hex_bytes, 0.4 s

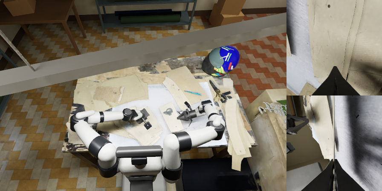R 244 1126 521, -89 44 -8, 44 90 4, 1. L -8 1123 518, 30 93 18, -79 36 -50, 0. Camera 1204, -2 84 54, 100 2 0

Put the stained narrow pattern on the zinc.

7FC8CE86F7E181780BFFF800800800800800800FFF
